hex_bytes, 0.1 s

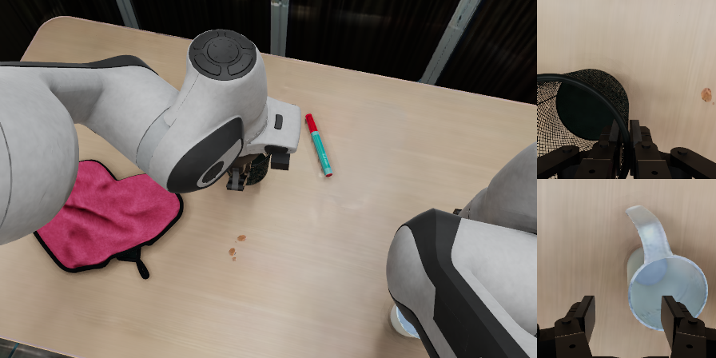R 253 655 151, -1 100 -4, -16 -5 -99, 47. L -43 695 342, 1 100 9, -11 9 -99, 6. Camera 822, 0 91 42, 100 0 0

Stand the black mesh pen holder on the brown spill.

80080080080080080073A8058047FE800800800FEC
